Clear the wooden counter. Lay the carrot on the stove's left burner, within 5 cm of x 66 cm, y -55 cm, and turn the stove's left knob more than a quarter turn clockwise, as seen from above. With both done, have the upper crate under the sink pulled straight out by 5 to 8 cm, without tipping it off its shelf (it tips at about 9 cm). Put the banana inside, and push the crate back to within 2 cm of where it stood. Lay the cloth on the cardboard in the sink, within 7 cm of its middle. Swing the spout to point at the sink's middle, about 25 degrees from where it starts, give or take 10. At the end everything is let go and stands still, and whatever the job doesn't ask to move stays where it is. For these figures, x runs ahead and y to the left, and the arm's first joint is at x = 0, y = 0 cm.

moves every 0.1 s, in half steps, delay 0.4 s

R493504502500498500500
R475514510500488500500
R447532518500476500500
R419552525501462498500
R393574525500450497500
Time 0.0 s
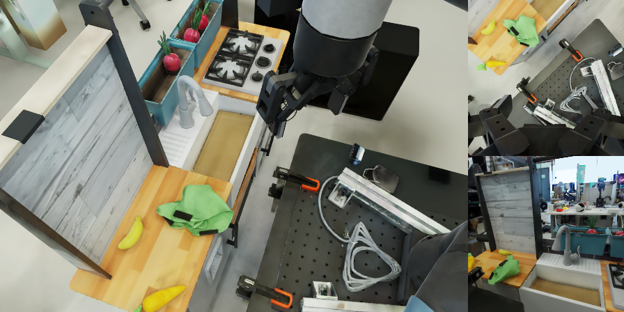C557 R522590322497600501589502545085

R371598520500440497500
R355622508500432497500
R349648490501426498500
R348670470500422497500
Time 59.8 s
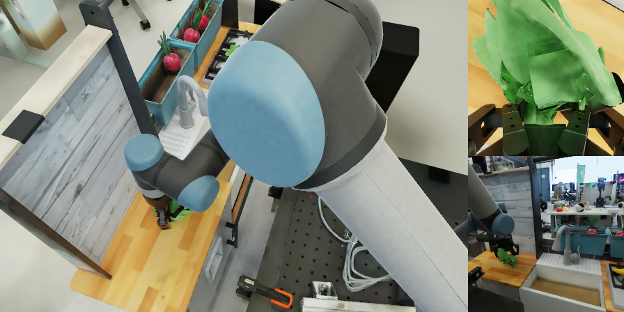C557 R454712343500600501514501401033

R520404526497518503490
R532394542496534505490
R550396565496548507472
R557408574498546506480
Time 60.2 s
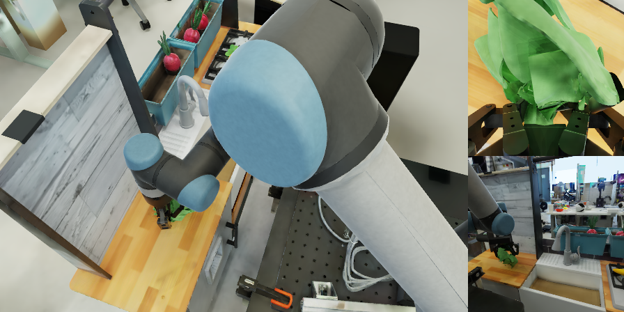C557 R455709344500600501514500401033

R565416584498546506489
R567418585496546505500
R500500500500500500500
R500500500500500500500
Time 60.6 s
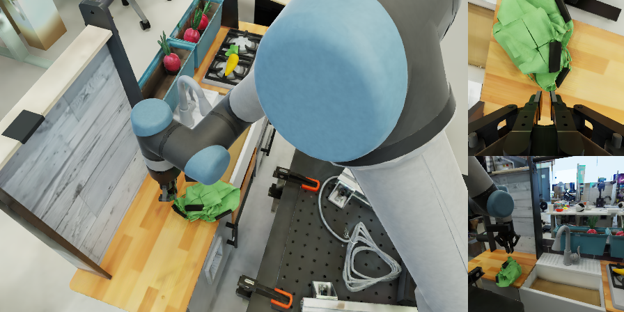C557 R461693351498600499494498400007

R489512485500492500500
R519474527500514503499
R499496502
R500496503
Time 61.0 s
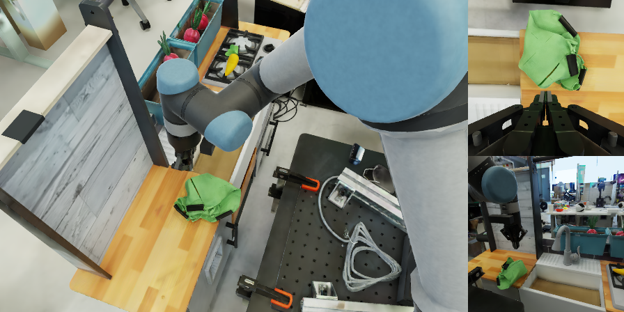C557 R468685359496600498478497403001

hold
hold
hold
hold
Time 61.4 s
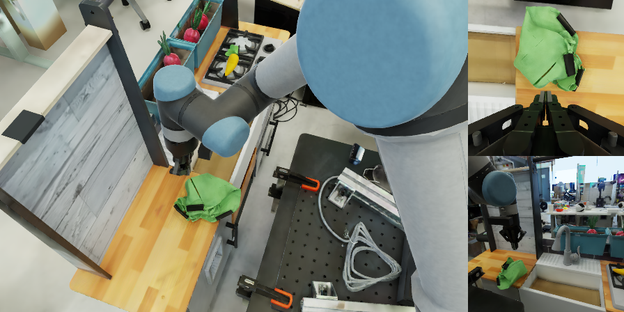C557 R468684360496600498476497403001

R495506493504514495540
R492512485507526492540
R490514484507528492540
R490516484508528494538
R487520481509532492524
R489518482509528492512
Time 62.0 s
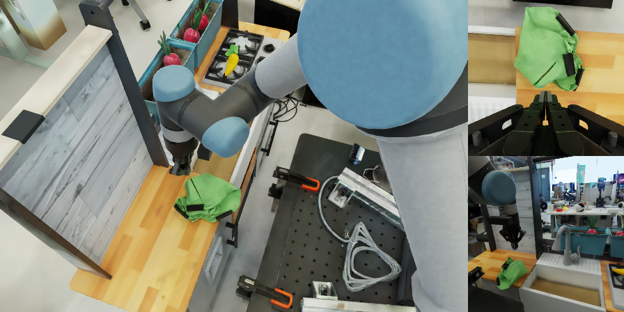C557 R468684359497600499472498404008

R490518484507526492500
R490518484507526492500
R489520482507528492500
R490516484507526492500
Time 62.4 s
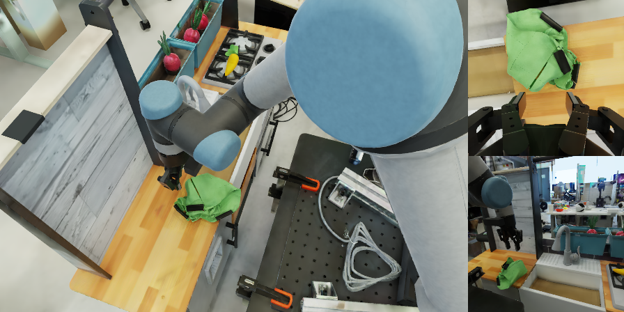C557 R466687356502600505454505411052

R492516485505524494500
R492516485507524492500
R493516486505520494500
R495514488505518494500
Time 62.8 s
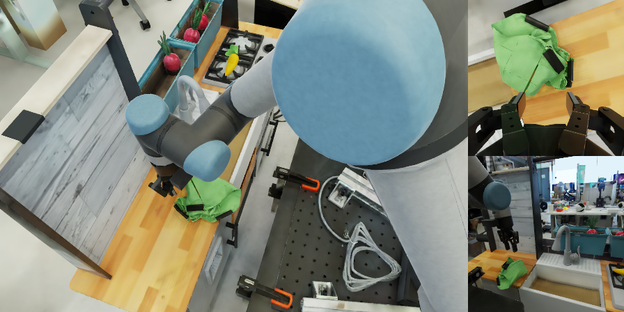C557 R465689353507599508441511420052

R495514488504516495500
R494514489504516495500
R495512490504514495500
R497512492504514495500
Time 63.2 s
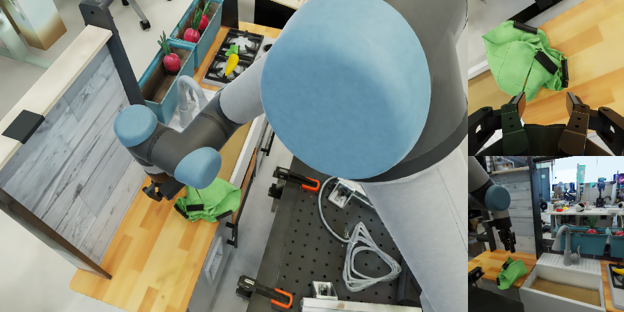C557 R464691351512599511431516429052

R497510492503512497500
R495510493503508497500
R497508495501508498500
R497510495501506496500
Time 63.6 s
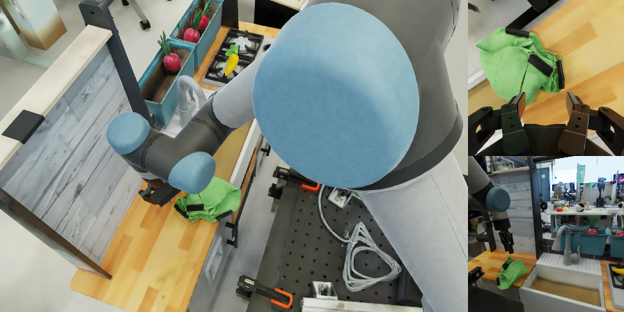C557 R463692349515598512425519437052

R498510493500508497500
R497510495501506496500
R498508493501508498500
R497508495503506497500
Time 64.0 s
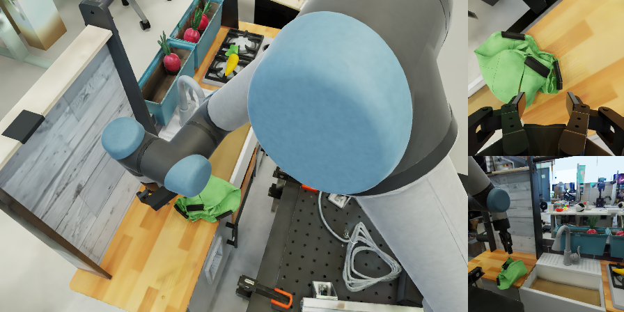C557 R462693348517598513421521442052

R498508493501506498500
R500508494503506497500
R500508494501506498500
R498510493501506498500
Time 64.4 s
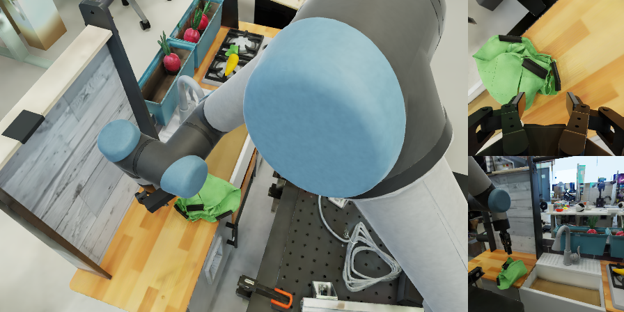C557 R462694348519597513419523446052

R497510495500506497500
R497510495501508496500
R497508495501506496500
R500508494
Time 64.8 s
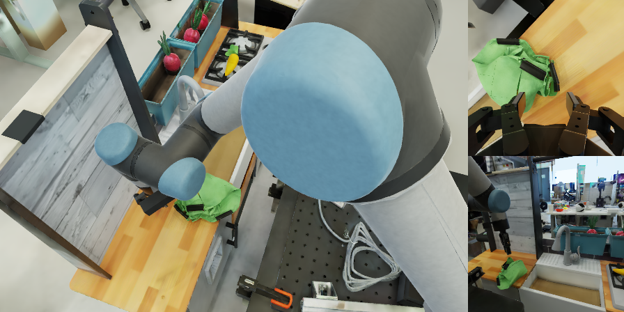C557 R461694347520597513417524449052

R500506497
R501506498
R500506500
R501506498
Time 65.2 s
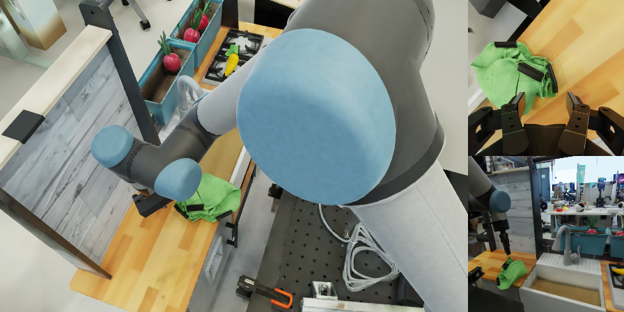C557 R461695346522597513416526453052

hold
hold
hold
hold
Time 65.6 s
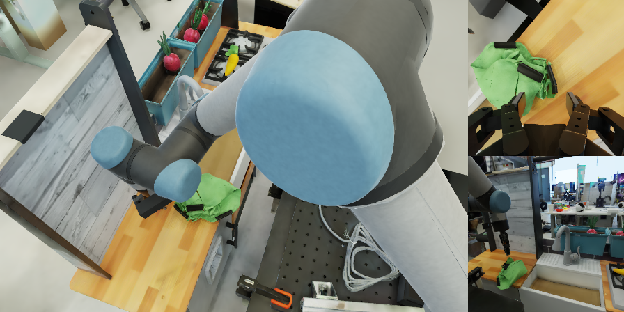C557 R461696346522597513416526453052

hold
R500504500
R500506500
R500506500
R500504500
R500504500
R500506500
R500506500
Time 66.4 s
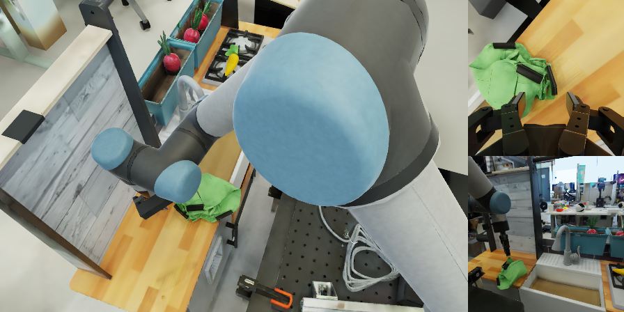C557 R461697346523596513416526453052

R500506500
R500506500
R500506500
R500506500
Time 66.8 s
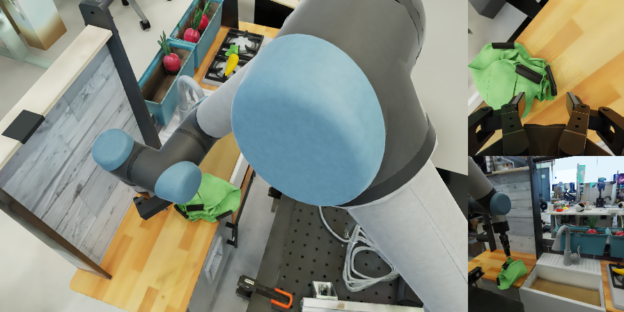C557 R461697346523597513416526453052

R500506500
R500506500
R500506500
R500506500
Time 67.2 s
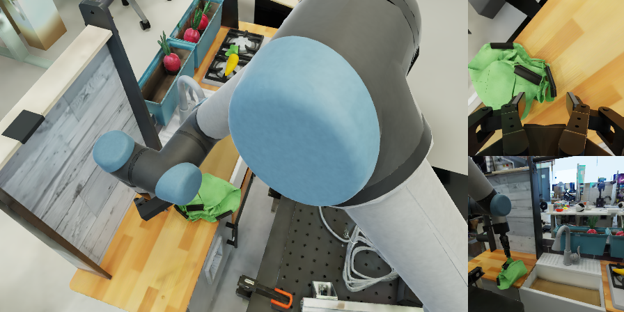C557 R461698346523596513416526453052

R502506501
R502506501
R502506501
R500506500
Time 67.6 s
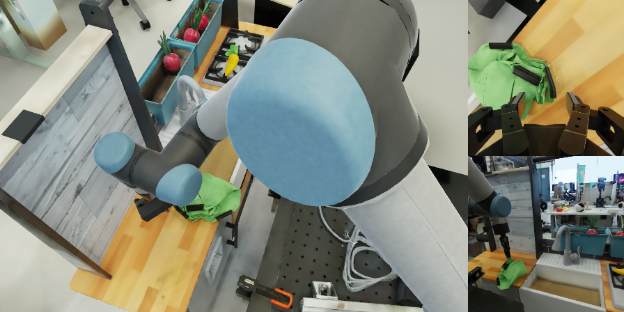C557 R461699346523596513416526453052

R500506500
R502506501
R502504501
R502504501
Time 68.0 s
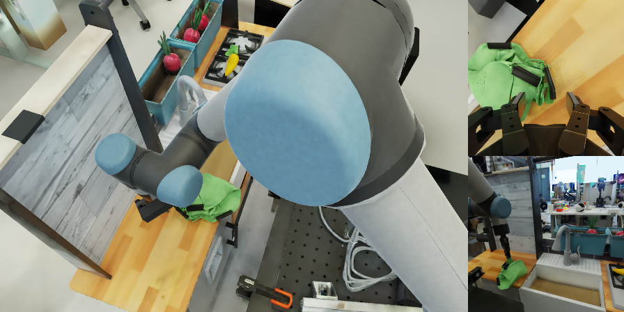C557 R461700346523597513416526453052

R502506501
R502506501
R502506501
R502506501
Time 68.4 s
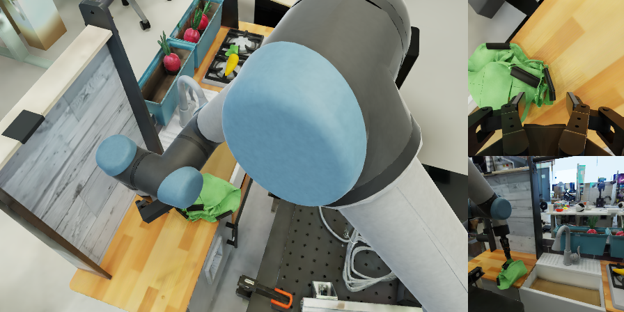C557 R461701346523597513416526453052

R503506503
R503506503
R503506503
R503506503
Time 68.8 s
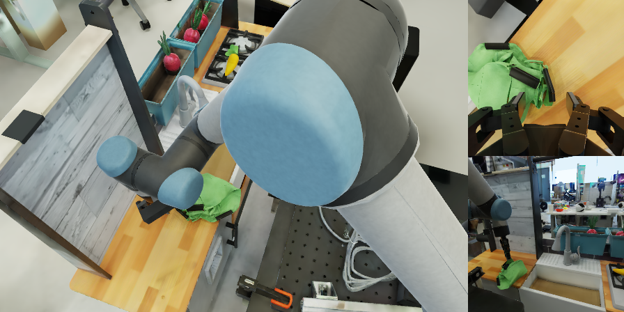C557 R462702346523597513416526453052

R503506503
R503506503
R503506503
R503506503
